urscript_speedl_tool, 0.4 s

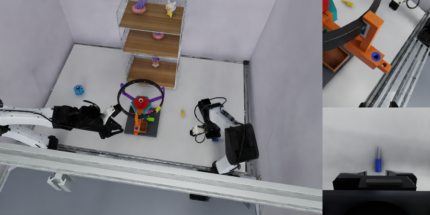R 270 1142 568, 28 96 4, 1 4 -100, 34. L -173 984 517, 77 62 16, 43 -32 -84, 22. Camera 1202, 1 84 54, 100 -1 0

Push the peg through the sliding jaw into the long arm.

speedl(in_tool([0.001, 0.001, 0.002, -0.01, 0.00, -0.01]), a=5) # right
rq_move(165) # right
speedl(in_tool([0.000, 0.002, 0.001, 0.00, 0.00, 0.00]), a=5) # left
rq_move(197) # left
